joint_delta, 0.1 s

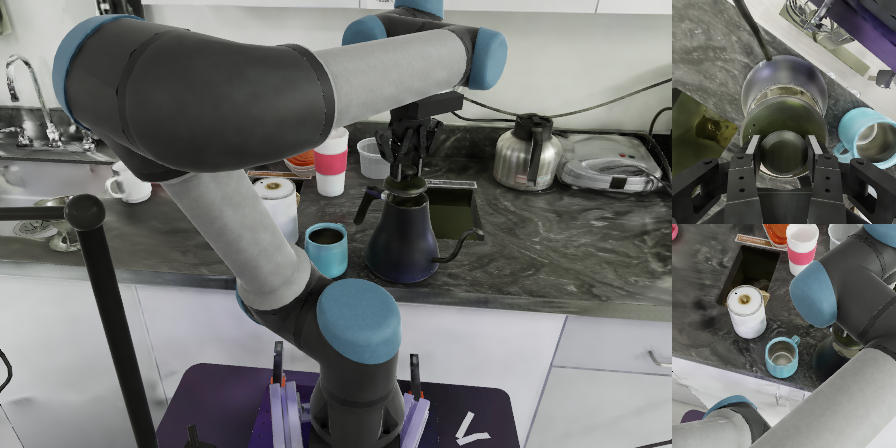R joints -214 -115 119 -94 -90 112, 333 -63 212, 0 0 -100, -57 82 0, 35. Camera -526 -22 635, 84 9 -54, 10 -99 0

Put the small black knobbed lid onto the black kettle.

R484490516496499484465
